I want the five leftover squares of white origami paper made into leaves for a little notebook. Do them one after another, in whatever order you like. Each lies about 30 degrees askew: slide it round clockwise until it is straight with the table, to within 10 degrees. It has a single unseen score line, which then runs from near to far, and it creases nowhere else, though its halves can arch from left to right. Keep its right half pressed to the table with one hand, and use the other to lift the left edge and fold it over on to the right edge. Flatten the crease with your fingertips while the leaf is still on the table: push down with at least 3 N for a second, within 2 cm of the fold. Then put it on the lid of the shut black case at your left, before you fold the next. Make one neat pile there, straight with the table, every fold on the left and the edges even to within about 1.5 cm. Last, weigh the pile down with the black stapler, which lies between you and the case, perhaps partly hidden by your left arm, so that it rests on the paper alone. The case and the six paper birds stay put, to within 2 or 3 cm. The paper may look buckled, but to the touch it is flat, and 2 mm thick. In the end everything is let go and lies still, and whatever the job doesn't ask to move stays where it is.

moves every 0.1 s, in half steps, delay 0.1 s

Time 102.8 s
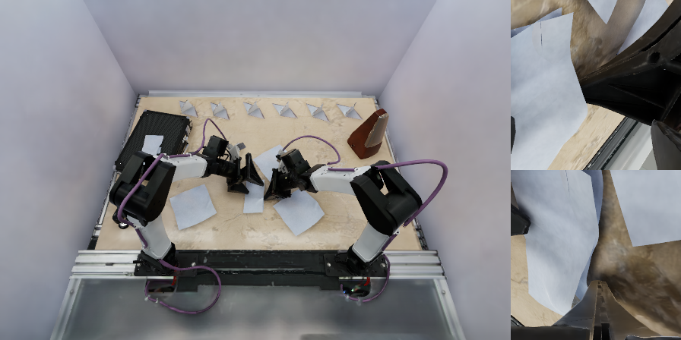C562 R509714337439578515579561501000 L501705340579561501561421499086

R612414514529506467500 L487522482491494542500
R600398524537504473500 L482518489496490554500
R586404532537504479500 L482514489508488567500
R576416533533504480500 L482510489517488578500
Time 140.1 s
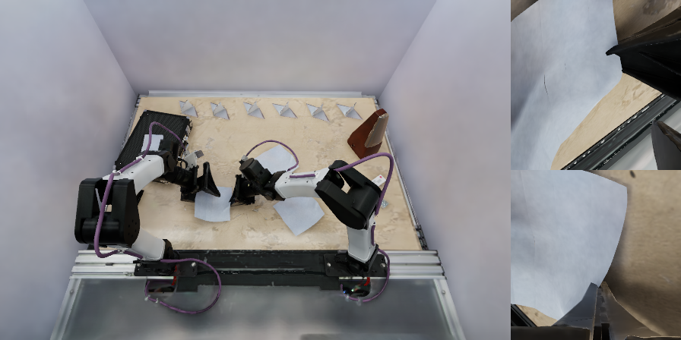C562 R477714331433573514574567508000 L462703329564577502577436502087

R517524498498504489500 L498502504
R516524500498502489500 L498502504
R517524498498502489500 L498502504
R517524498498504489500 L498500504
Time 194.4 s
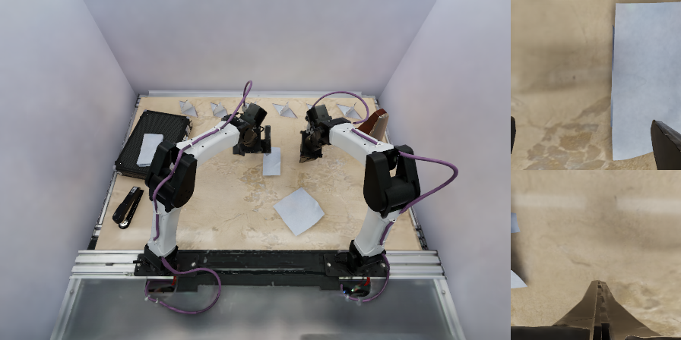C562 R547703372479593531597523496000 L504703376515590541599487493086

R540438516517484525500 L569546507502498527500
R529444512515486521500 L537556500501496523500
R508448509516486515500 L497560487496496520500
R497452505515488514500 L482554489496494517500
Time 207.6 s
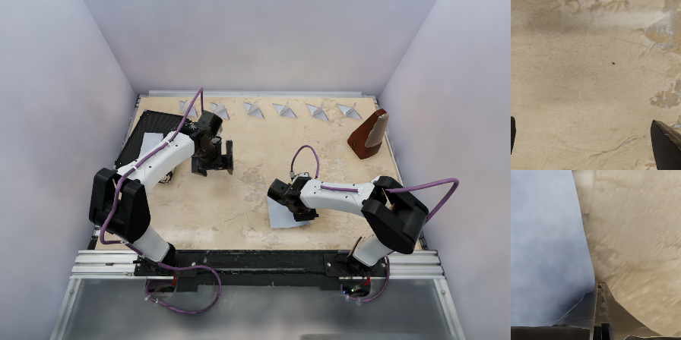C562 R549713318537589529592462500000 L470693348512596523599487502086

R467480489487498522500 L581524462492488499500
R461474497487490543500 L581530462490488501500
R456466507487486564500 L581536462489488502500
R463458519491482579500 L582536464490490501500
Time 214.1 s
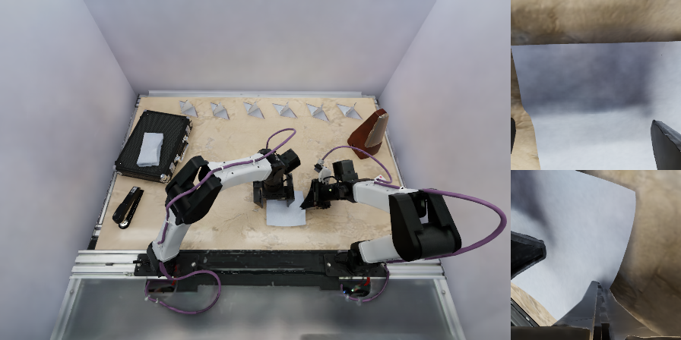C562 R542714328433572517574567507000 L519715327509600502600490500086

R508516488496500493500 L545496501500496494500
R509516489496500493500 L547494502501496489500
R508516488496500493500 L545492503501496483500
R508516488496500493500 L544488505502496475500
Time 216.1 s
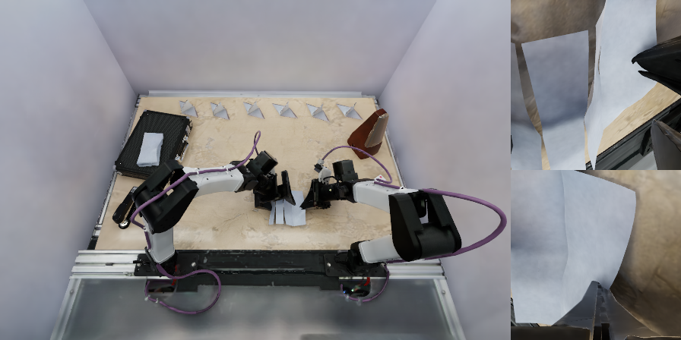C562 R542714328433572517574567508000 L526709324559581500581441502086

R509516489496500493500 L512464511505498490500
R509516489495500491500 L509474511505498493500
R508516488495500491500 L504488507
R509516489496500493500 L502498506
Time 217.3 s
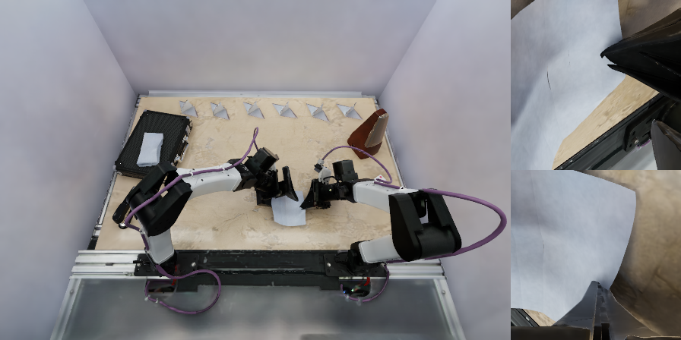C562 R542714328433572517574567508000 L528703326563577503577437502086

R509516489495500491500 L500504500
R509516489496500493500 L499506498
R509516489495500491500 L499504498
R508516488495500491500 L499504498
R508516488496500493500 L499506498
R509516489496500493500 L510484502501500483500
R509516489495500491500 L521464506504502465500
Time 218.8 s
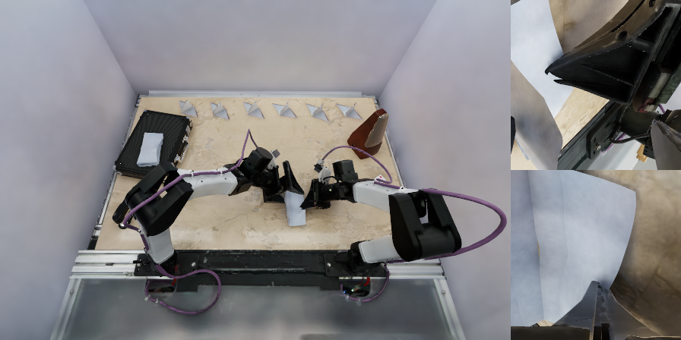C562 R542714328433572517574567508000 L535698328579561507561421502086

R509516489495500491500 L524544485
R509516489495500491500 L513540491498504501500
R509516489496500493500 L508536493
R509516489495500491500 L502538490498502501500
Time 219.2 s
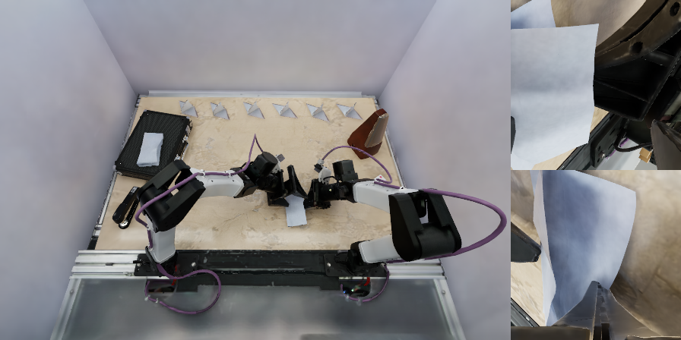C562 R542714328433572517574567508000 L538703327579561505561421503086

R505508490495498491500 L501536489498502504500
R502500490492498491500 L497536487497502505500
R508496482491494489500 L495534485497502508500
R515492471489490491500 L497532484497502508500
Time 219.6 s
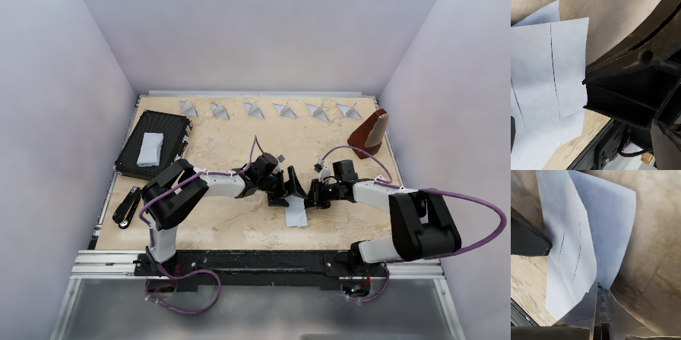C562 R542714327433573516574567508000 L538704328579561506561421503086

R545482472490492488500 L494532484496502511500
R571474478490498485500 L491536481495502515500
R598454503500504476500 L486536478492504525500
R604432529515504471500 L482536473491504532500
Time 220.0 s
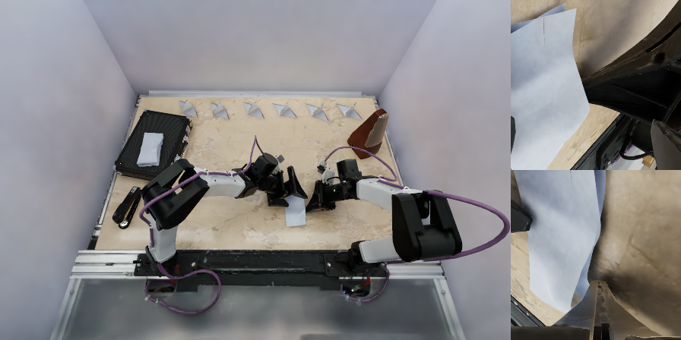C562 R549713325437577512578562506000 L538705328578562506562422503086

R604416547525504468500 L475534477494500545500
R604412550527504467500 L469532482496496554500
R594424538521506469500 L472526482503496568500
R581434530516506473500 L472520482513496579500
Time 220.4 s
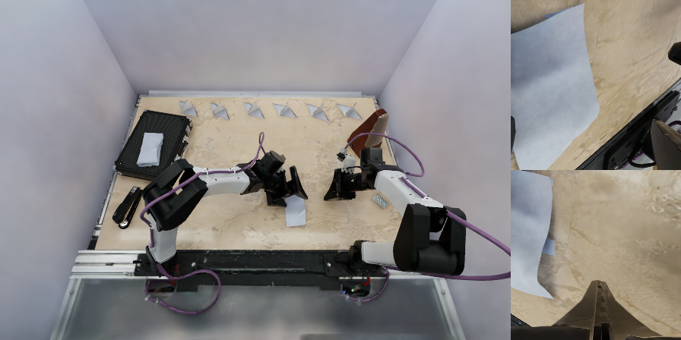C562 R565703334450583526587549508000 L537706328567574507574432505086

R561446522511504480500 L482520479518498585500
R547450518511504485500 L479530473518498588500
R528460511508502491500 L489538475516498576500
R514468504506500495500 L496538483515498564500
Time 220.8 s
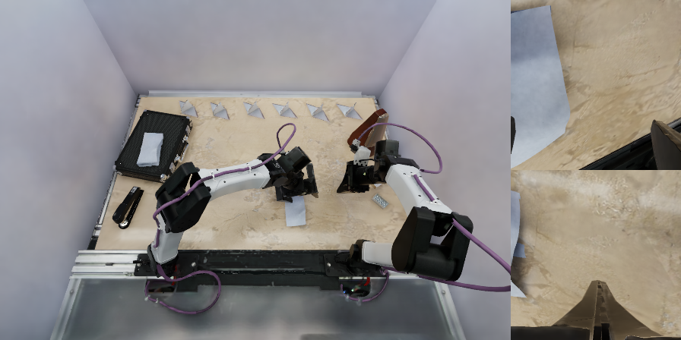C562 R575698338460586532591540508000 L544700328546587517589454499086

R504470502 L481548487509498547500
R501470504 L470556489504498536500
R502470506 L456564485498498528500
R501470507506502500500 L460562487497498524500
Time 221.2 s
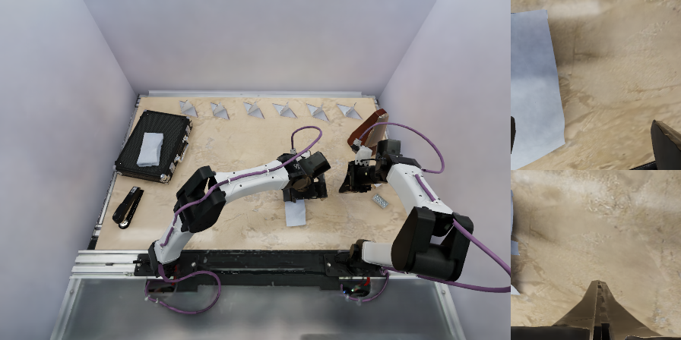C562 R576698338461586532592538509000 L547702328532592523595468497086

R501472507 L464558486496498522500
R500482503 L466556485496498520500
R499494498 L468552485496500520500
R497502497 L470548484494500518500
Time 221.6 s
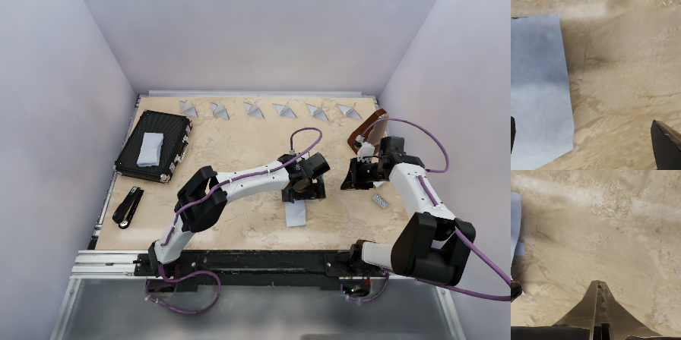C562 R576694339462586535592537510000 L546703328529593524595470497086

L471544485496500517500
L471544485496500517500
L474540485496500517500
L481528487496500511500
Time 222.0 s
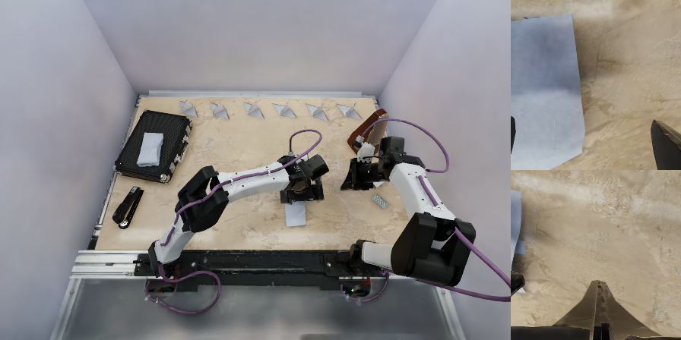C562 R576694339461586534592538510000 L544706328526594523596474498086

L489512491498500507500
L498500494
L503494497
L504492499
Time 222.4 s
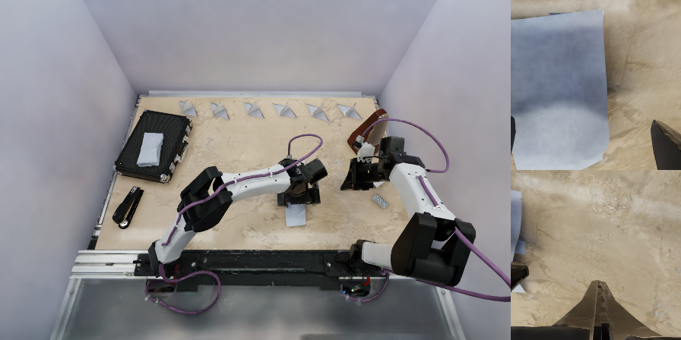C562 R576694339461586534592538510000 L541710326521595521598479498086

L504492502
L505492503
L505492503
L504492502
L505492503
L504492502
L504492502
L505496503502500496500
L507498505502498493500
L510504505502498493500
L510512505502498493500
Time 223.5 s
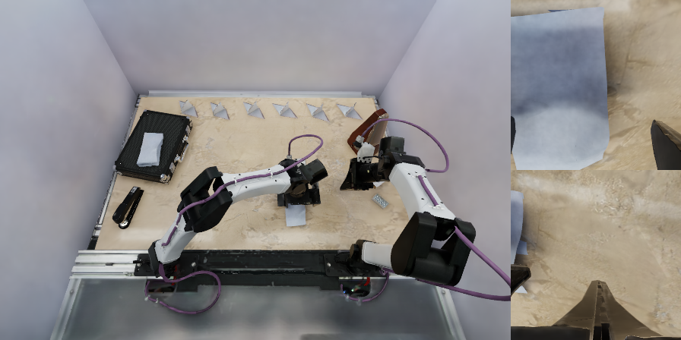C562 R576694339461585534592538509000 L541710326521595521598479498086

L505522503
L500532500
L496536498500500500500
L497534500
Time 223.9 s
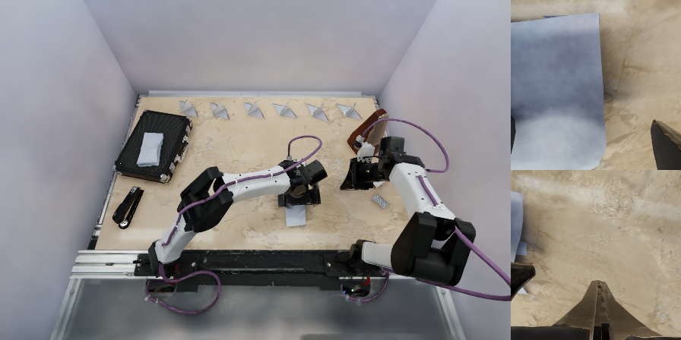C562 R576694339461585534592538509000 L542711326523595522597477499086

L497530500
L497530500
L497530500
L497530500
L497530500
L497530500
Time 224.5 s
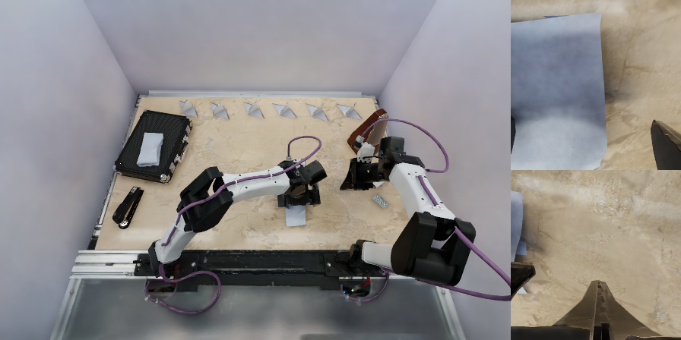C562 R576694339461585534592538509000 L542711326523595522597477499086

L497530500
L497530500
L497530500
L497530500
L497530500
L497530500
L497530500
L497530500
L497530500
L497530500
L497530500
L497530500
L497530500
L497530500
L497530500
L497530500
L496512498498500504500
L496494495497502505500
L478488493496500514500
L458480491497500521500
L452488494498500534500
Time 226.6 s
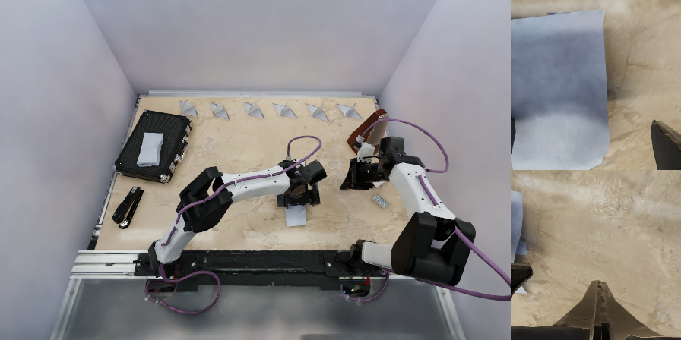C562 R576694339461585534592538509000 L541711326521595522598478499086

L451496495498500544500
L481502503501502541500
L498514504503502537500
L493526498501502528500
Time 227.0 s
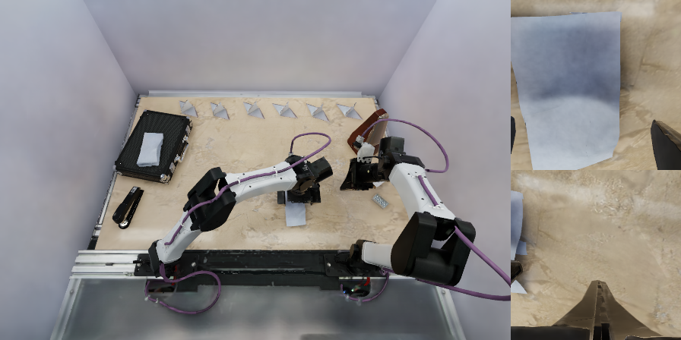C562 R576694339461585534592538509000 L540709327509597523600491499086

L481528493500502521500
L472522492497500515500
L477520498499500511500
L479526497498500510500
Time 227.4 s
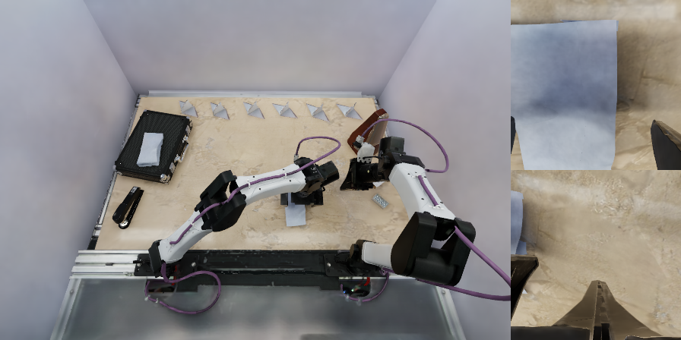C562 R576694339461585534592538509000 L540712327502597523600498498086

L478532496498500510500
L480530496498500510500
L486524499498500507500
L491518502
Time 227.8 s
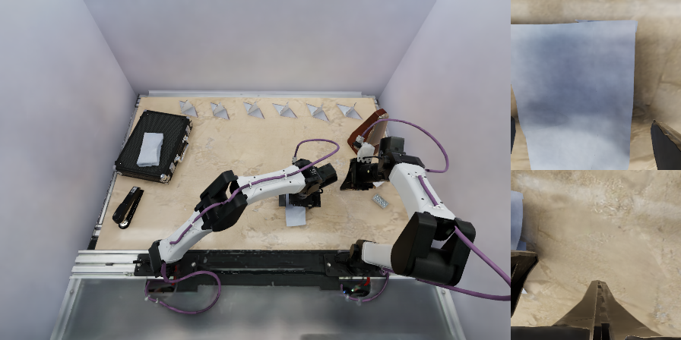C562 R576694339461585534592538509000 L538714326500597522600501498086

L491516502
L490516501
L490516501
L490516501
L490516501
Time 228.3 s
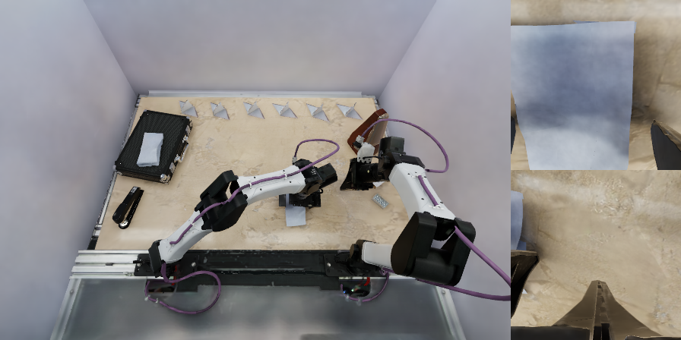C562 R576694339461585534592538509000 L539715326500597522600501498086

L490512501501500504477
L493506501500500503477
L493506501500500503483
L492508499500500503495
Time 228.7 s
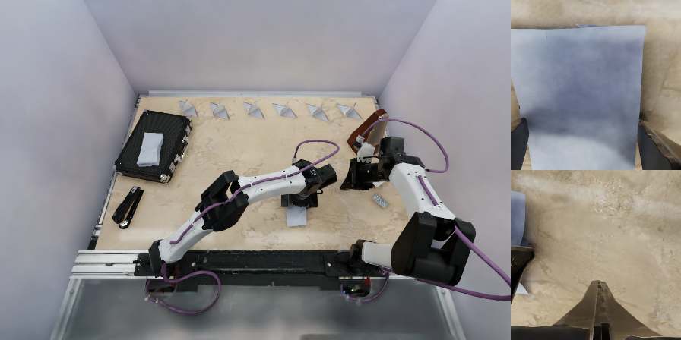C562 R576694339461585534592538509000 L538716326499597523600501498069

L492508499500500503495
L492506499500500503495
L486496496498500507505
L478486493496500511500
L479466494498500510500
L485448497498500507500
L486424502500500500500
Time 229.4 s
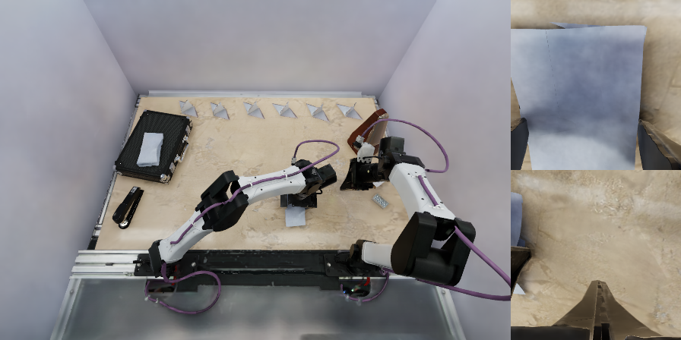C562 R576694339461585534592538509000 L537715326497598522600504498069

L484408506502500496500
L483424504
L487428503503500495500
L497428505505500490500
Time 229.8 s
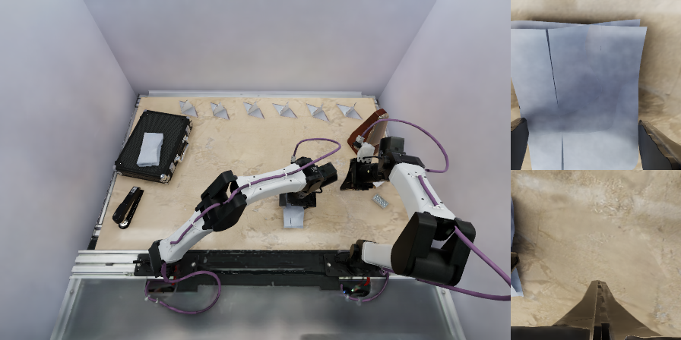C562 R576694339461585534592538509000 L535712325493598520600507498069

L502428509505500488500
L502430509506500489500
L501434507505500490500
L501442507505500490500
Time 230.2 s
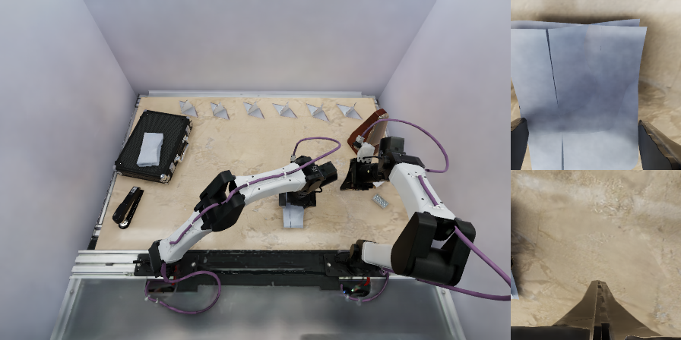C562 R576694339461585534592538509000 L535710325494598521600506498069

L504456507503500492500
L501478507
hold
L497514500
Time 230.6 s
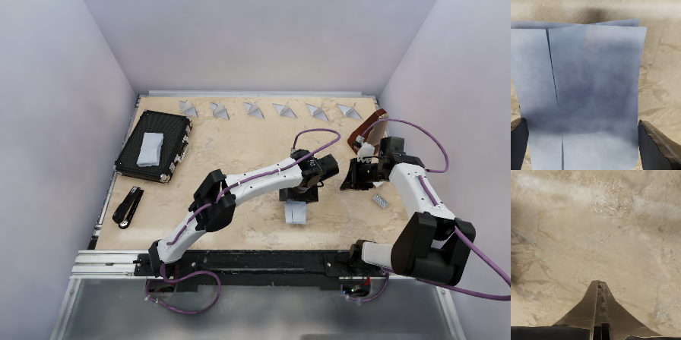C562 R576694339461585534592538509000 L535701326499597523600501498069

L497516497
L500516497
L500514497
L499514496
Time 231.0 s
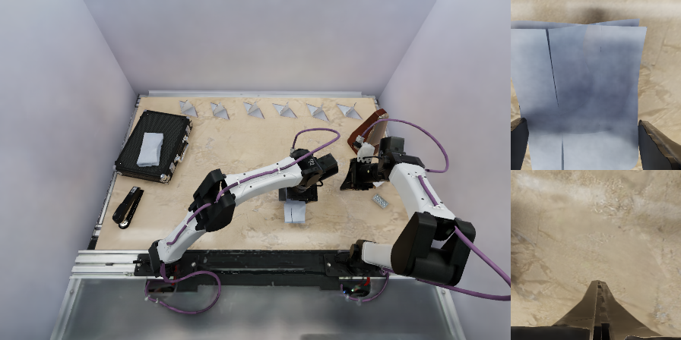C562 R576694339461585534592538509000 L535701326499597523600502498069

L500514497
L500514497
L499514498
L499514498
L499512498
L500510497
L500506497
hold
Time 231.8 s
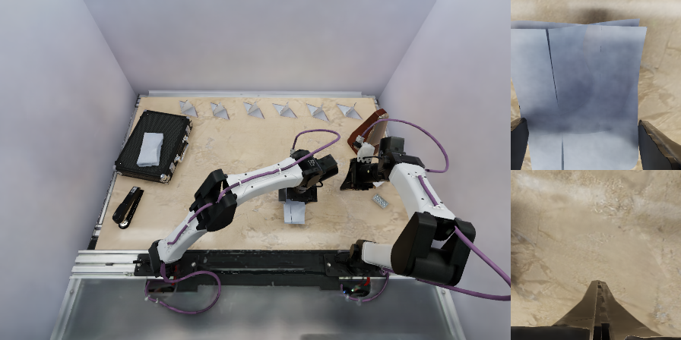C562 R576694339461585534592538509000 L535703326498597522600503498069

hold
hold
L479494513502506499500
L457486527502510496500
L409472542502512496500
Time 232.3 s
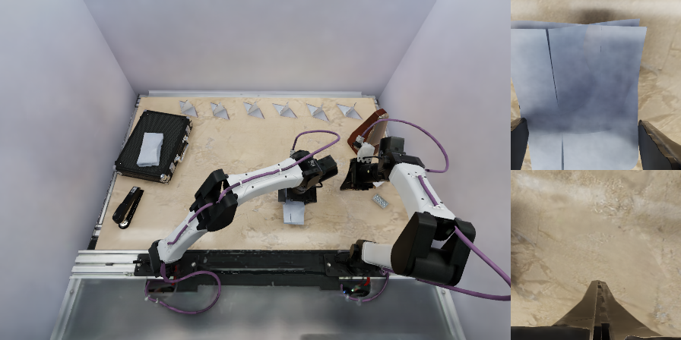C562 R576694339461585534592538509000 L533705326495598522600505497069

L379436562504508489500
L366406574507508483500
L365398577509508479500
L366414568507512483500
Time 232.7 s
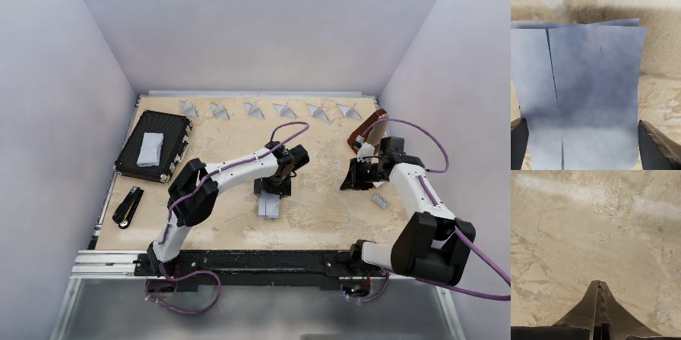C562 R576694339461585534592538509000 L510702334491598519599509496069

L361436559504514489500
L358446556502514490500
L358446556502514490500
L359444561505514490500
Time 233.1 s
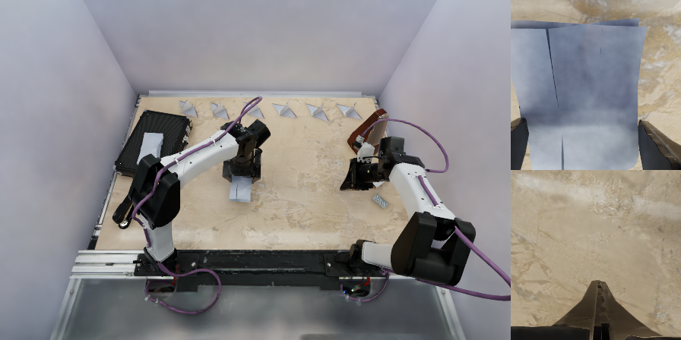C562 R576694339461585534592538509000 L486694344494598518600507497069

L362442564506516489500
L359452561508516491500
L355464559506514492500
L354474554505514493500
